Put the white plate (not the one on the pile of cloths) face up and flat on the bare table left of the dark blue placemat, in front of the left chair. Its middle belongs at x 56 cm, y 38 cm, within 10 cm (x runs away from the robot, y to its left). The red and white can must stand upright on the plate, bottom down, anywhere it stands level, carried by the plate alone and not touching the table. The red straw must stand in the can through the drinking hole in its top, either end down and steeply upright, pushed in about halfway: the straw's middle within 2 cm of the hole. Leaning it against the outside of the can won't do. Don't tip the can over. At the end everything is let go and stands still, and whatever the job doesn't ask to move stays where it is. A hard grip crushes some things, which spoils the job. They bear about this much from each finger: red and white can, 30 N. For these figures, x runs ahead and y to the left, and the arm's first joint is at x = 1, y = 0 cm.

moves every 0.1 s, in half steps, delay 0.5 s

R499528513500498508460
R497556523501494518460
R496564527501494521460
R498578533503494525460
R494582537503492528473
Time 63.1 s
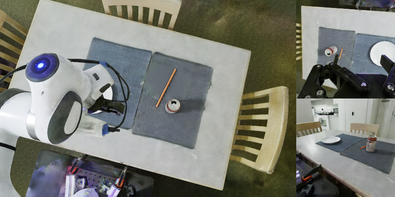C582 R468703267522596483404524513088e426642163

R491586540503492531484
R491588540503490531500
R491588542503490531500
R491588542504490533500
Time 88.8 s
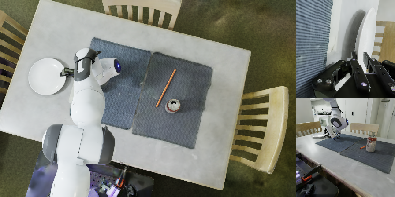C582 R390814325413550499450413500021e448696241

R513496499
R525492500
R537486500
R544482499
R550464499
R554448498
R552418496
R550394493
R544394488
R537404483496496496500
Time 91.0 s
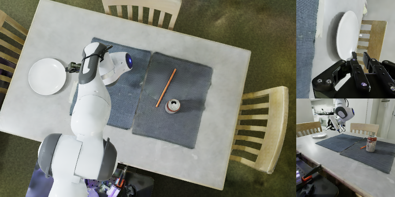C582 R405791325413550499450413499021e451682233

hold
R501502504
R501502504
R501502504
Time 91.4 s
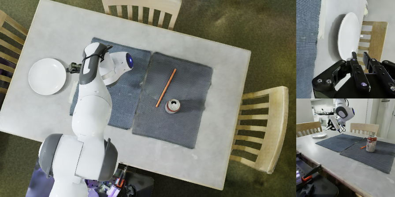C582 R405791325413550499450413500021e452682233

R500502503
R500502503
R500502503
R500502503
R500502503
R500502503
R500502503
R500502503
R500502503
R528498495497504494540
R557496483496508487540
R569494479493512484540
R584486468493514482540
R589480457492514477540
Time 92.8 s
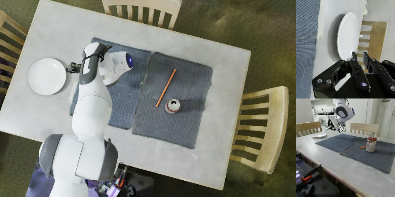C582 R405791325413550499450413500021e452682233

R592476445490514476530
R565476449492510480519
R565474447492512480507
R570478445493514479500
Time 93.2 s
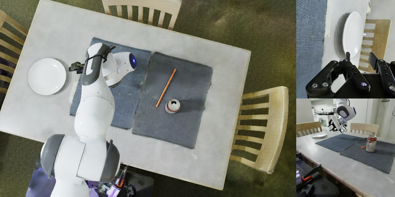C582 R413792325416554502446416504058e453681231

R581480443492514477500
R561480448493512482500
R565478447493512482500
R571478447492514480500
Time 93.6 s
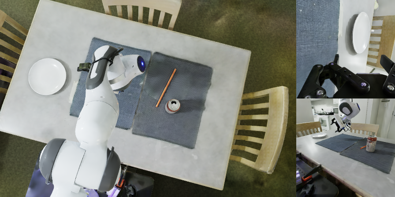C582 R426791322421561504439421510088e454676227

R582478444492514477500
R561476451494512483500
R564474448494512483500
R568474447493514482500
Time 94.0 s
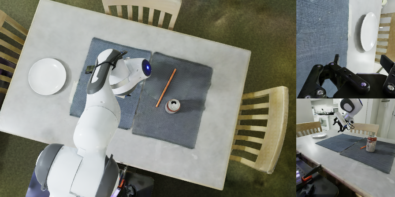C582 R436790318427568507433427517088e454671223

R581476443492516477500
R561476451494512483500
R563474449494512483500
R568474450493514482500
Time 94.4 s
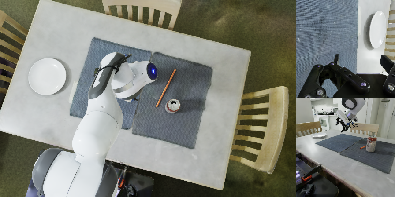C582 R447789315434575508428434523088e454668220

R580474447490516479500
R558474454493512484500
R560474452494514483500
R565474449494514483500
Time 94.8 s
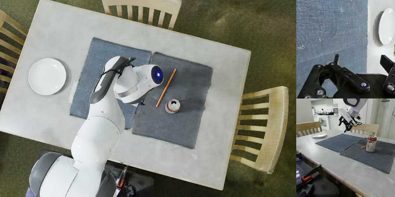C582 R458788311442581509424442529088e453665217

R577474444493516479500
R557474452496512484500
R558472451496512484500
R563472449494514483500
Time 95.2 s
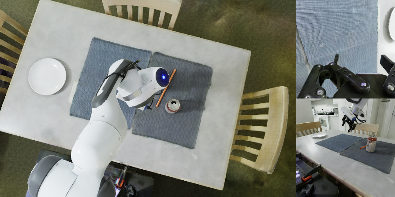C582 R470787307450586509421450536088e453663215

R575472445492516480500
R555474454494512486500
R555474454496512484500
R561474454494514483500
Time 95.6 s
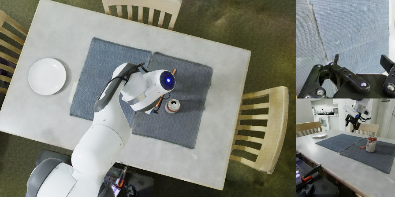C582 R480786303457590509420458542088e453661213

R574472450494516480500
R553474456494512486500
R555472457496512484500
R563472455494514483500
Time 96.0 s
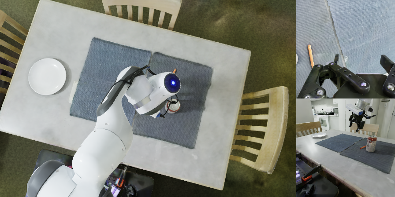C582 R492784299466594508419467549088e454660211

R574470452494516480500
R554472461496512487500
R555470462497512486500
R561470462496512484500
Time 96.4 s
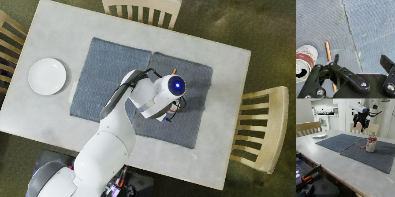C582 R503784295475597506420476555088e454659210

R567470462494514483500
R557470466494512486500
R548472472496510487500
R540474478497510489500
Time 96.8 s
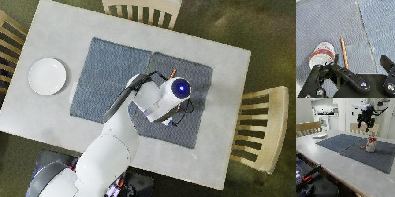C582 R513783290484599504422484560088e455659209

R534478480499508490500
R530480482497506491500
R526482483499506493500
R523482486499506493500
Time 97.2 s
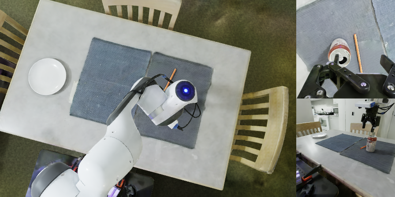C582 R523781286492600502424492565088e455659208

R521484487499506493500
R518484487497504494500
R518486487497504494500
R516486490499504496500
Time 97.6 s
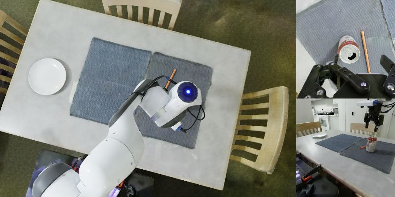C582 R528780284496600501426496567088e456659208

R511488492
R507490493
R506490494
R504490496
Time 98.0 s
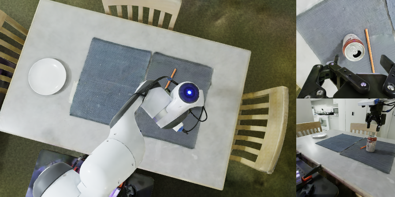C582 R531779283498600500427498569088e456659208

R501492496
R500494497
R497496497
R497496497
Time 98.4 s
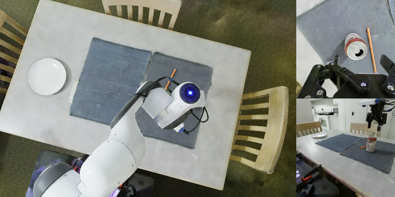C582 R532779282499600500428499569088e456659208

R497498497
R496498499
R496498499
R496498499
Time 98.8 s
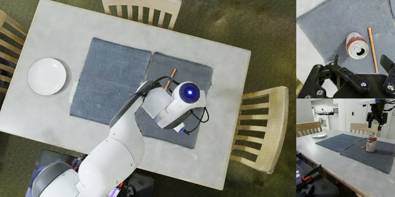C582 R533778282500600500428500569088e455659208

R496498499
R496498499
R496498499
R496498499
R496498499
R496498499
R496498499
R496498499
R496500499
R496500499
R496502499
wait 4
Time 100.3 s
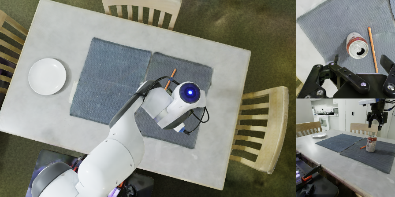C582 R533777282500600500428500570088e455659208

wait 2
R499518507
R499536513
R500556514
R506574514
R513566513
R517570511499496496500
R520564509
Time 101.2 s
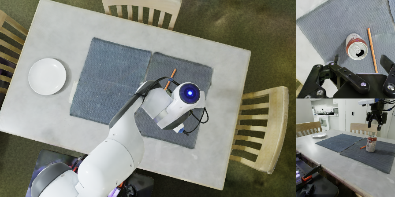C582 R531778282499600500428499570088e455659208

R518560510
R517552509
R517546509
R517540509
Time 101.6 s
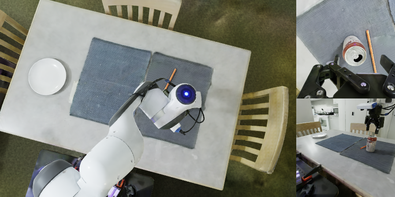C582 R530785282499600500429499570088e456660210

R517538509
R517538509
R517540509501494499500
R517542509
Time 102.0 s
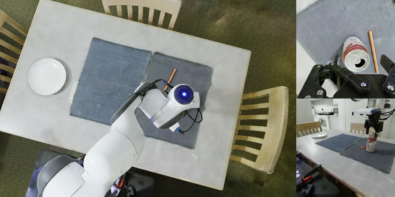C582 R530790282499600500428500570088e457662212

R518536507
R518530507
R517524509
R515520510
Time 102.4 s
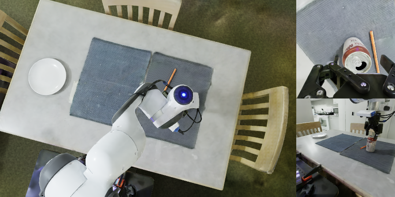C582 R530793282499600500428500570088e457664213

R514518509
R513514510
R511508509
R508502509
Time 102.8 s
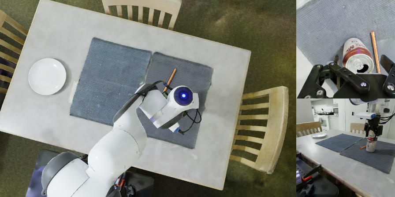C582 R530796282499600500427499569088e458665214

R504498504
R500496503
R499496499
R497498497
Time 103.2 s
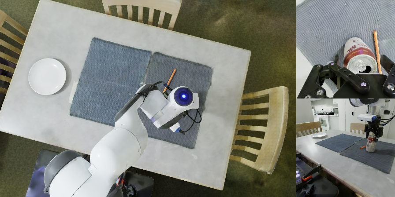C582 R531798283500600500427500568088e459666215

R496498496
R496498496
R496498496
R496498496
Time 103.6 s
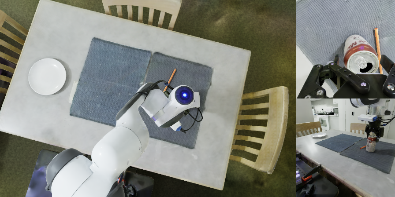C582 R533798284501600501426500568088e460667216

R497498497
R497498497
R497498497
R499496499
R499496499
R499496499
hold
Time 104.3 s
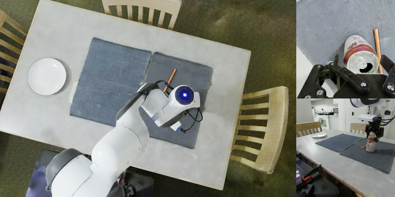C582 R532798284500600500426500568088e460667216

hold
hold
hold
R499496499500500500477
R499496499500500500477
R499498499500500500478
R499498499500500500493
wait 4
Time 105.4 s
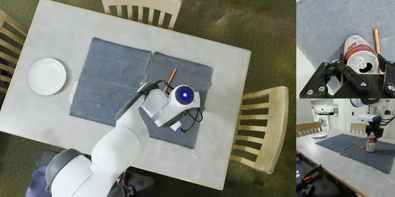C582 R532798284500600500426500568068e460667216

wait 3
R499474499
R497446497
R499420496
R500404494
R503426492
R504458490
R504488490494500494500
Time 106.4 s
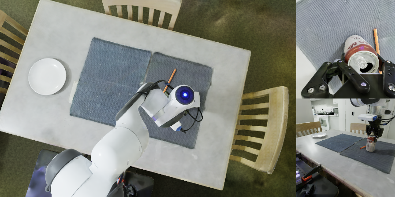C582 R532796284499600500426499568065e459665215

R504508490492500494500
R506514492492500494500
R507510496494502494500
R507506501
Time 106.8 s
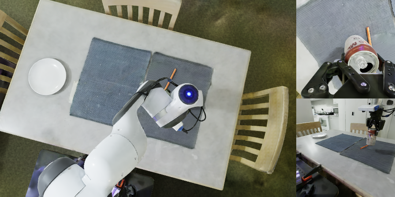C582 R531783285498600503427496568065e457661210

R508504506
R508504506
R508504506
R508504506
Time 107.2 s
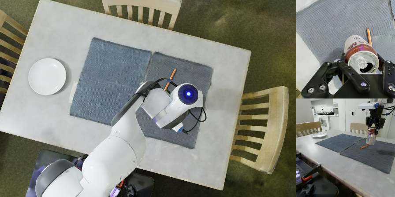C582 R531783283499600500426499568065e456660210

R507504504
R506502506
R503500506
R503498506
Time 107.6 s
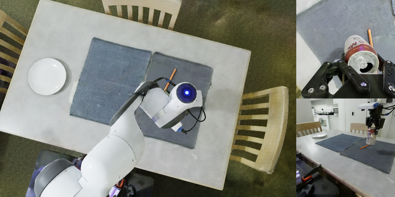C582 R531784283500600500427500568065e456660210

R501496504
R501498504
hold
hold
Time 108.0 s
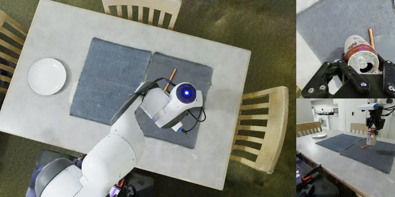C582 R532784283500600500427500568065e456661210

hold
hold
hold
hold
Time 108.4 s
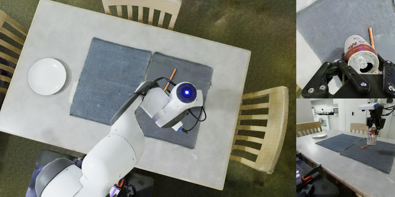C582 R532784284501600500427500568065e456661211

hold
R469498505500488503500
R439498512500476503500
R426498517499470501500
R408496515500466500500
R400492509501462501500
R395488502503460500500
R394484501506460500500
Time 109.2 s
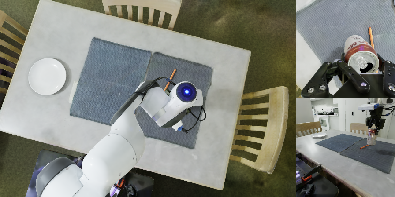C582 R530784285500600500425500566065e456661211

R393482499506458500500
R394480498506458500500
R395482499504458499500
R395482499504458499500
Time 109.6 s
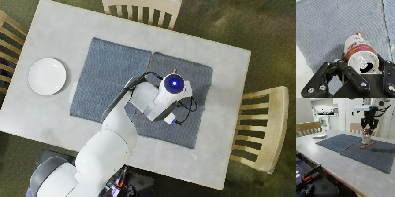C582 R518786290500600498415501553065e453660212

R398484499504460499500
R397486501506458500500
R398486499506458500500
R400486498506458500500
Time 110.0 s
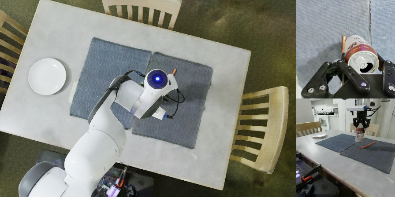C582 R504786294499600498407500537065e449658210

R400484498504458499500
R401484499504458499500
R401484499504458499500
R402484501506458500500
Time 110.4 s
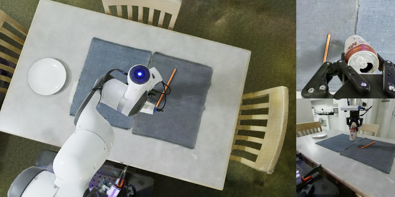C582 R489785297499600498402500519065e445656209

R402486501506458500500
R407486499506458500500
R407486499504458499500
R405486498504458499500
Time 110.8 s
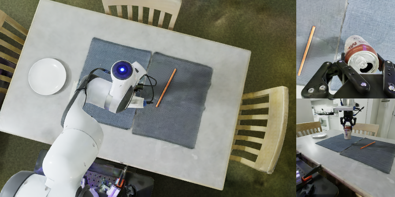C582 R475785301499600497400499500065e441655208

R407486499504460499500
R407486499506458500500
R407486502506458500500
R409486502504458499500
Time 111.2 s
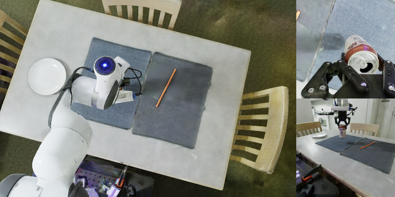C582 R460785304499600498402499481065e438654209

R409486505504458499500
R409486508504458499500
R411486512504458499500
R412486516503458500500
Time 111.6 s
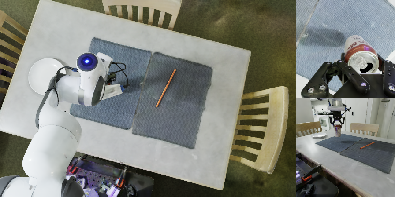C582 R446785307499600498407498463065e435654209

R411490518503458500500
R412494519501458501500
R411500521500458500500
R409502525500458500500
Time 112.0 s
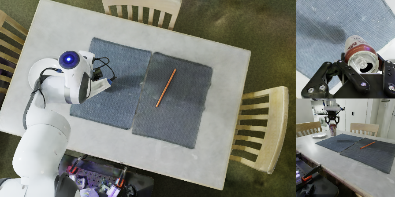C582 R433784308500600498414499448065e432654210

R409504525500458500500
R408504526500458500500
R408504526499458501500
R409502525499458501500
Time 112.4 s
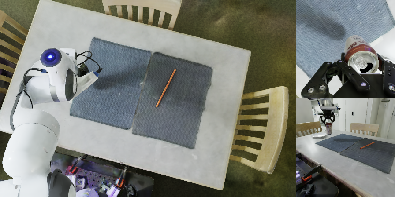C582 R418782311500600500427500431065e429655211

R408502526499458501500
R406502528500456500500
R406502528500458500500
R405504526500458500500
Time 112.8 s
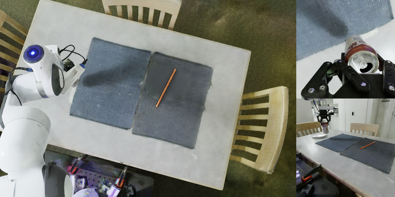C582 R404782315500600500441500419065e426657214

R404506528499458501500
R406508528499458501500
R419526526499462501500
R435538522499468501500
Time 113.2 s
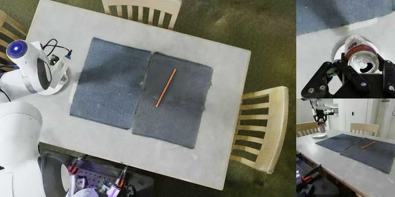C582 R390782318500600500458500409065e423661218

R449546517499474501500
R466536511499482501500
R477532508500486503500
R486526508501490501500
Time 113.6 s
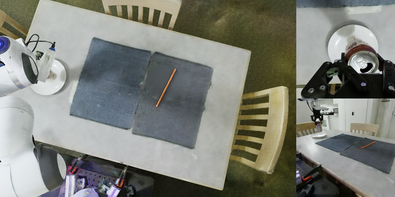C582 R377783321501600500474500403065e419665223

R489524506503490503500
R489522506503492503500
R489518506503492503500
R489518506503492503500
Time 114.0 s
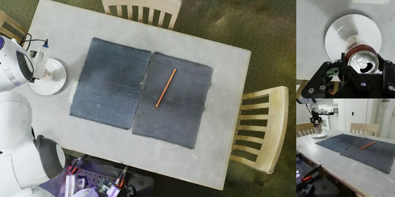C582 R371790323501600499482499402065e417670227

R490518507503492503500
R490520507503492503500
R490516507504492501500
R490512507504494501500
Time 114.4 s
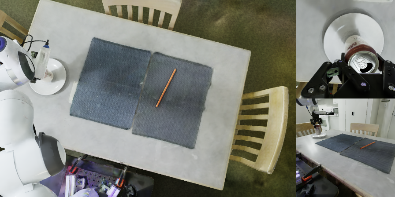C582 R371793323501600498482498402065e417672229

R490506507504494501500
R491502506504494501500
R491500506504494501500
R491500506504494501500
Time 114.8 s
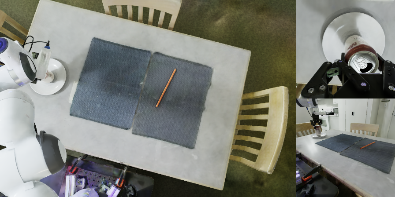C582 R371796323501600498483498401065e417673230

R491500503503494503500
R494502500
hold
hold
